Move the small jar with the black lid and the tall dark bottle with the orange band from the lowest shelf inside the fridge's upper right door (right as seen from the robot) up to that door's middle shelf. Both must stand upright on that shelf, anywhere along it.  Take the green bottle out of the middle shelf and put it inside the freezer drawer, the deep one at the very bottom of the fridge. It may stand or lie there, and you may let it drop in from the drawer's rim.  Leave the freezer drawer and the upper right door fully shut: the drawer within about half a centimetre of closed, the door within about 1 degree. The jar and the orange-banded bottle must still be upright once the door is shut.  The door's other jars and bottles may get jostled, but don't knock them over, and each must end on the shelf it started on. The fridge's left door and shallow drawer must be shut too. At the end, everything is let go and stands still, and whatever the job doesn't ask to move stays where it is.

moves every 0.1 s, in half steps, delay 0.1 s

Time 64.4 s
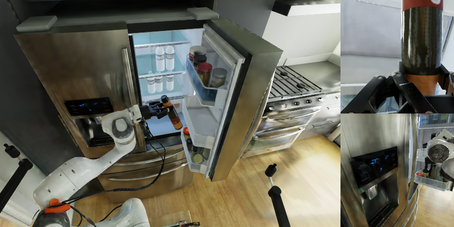C542 R502647427590501543458515589047e400666294

R496498499
R496498499
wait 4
R493450504501496499490
R489400511501492499490
R486360517501488496490
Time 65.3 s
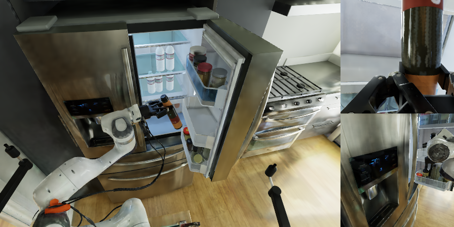C542 R500643428590500544457515589047e401665294

R486342523500486497490
R507364527499488501490
R528390531497490503490
R558448541500494497490
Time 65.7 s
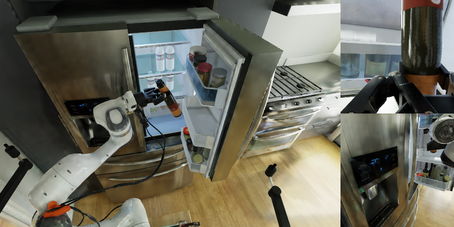C542 R498619428587495548453515587047e404661295

R579494548503496489490
R575516546501496484490
R578536546504498482490
R572550544508498480490
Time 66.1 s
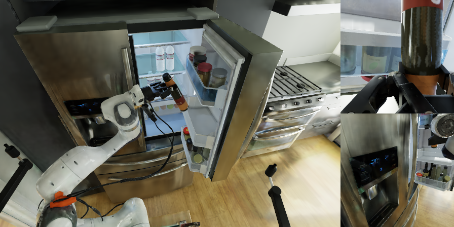C542 R508618433587490549453518586047e406659303

R555546532508498483490
R552552527508500486490
R552554524507500487490
R551562525507500493490
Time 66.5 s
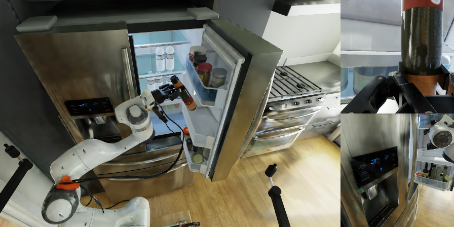C542 R517625439585484550453519586047e403664318

R555568527507502499490
R555574527506502508490
R551574528503500517490
R552568530502500530490
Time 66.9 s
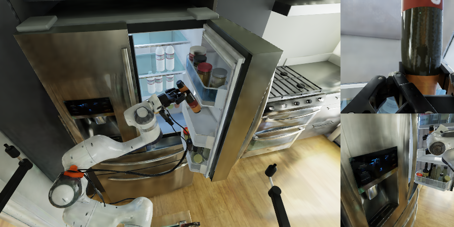C542 R524635443587485548455518587047e403668328

R557564534499500541490
R565554537497502551490
R567546544493500558490
R565542548492500559490
